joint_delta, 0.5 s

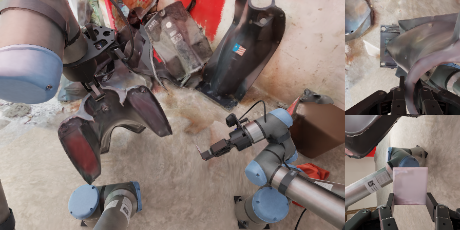R joints -49 -55 -149 -27 150 36, 143 -97 311, -33 86 -39, 23 -33 -91, 49. L joints -81 -59 -75 -126 89 59, 211 243 570, 17 1 -98, -76 -63 -14, 16. Camera -134 40 980, 57 -2 -82, 1 -100 3

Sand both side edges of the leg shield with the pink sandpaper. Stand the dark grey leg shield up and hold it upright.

R453508532334484369489 L452500495519531389484
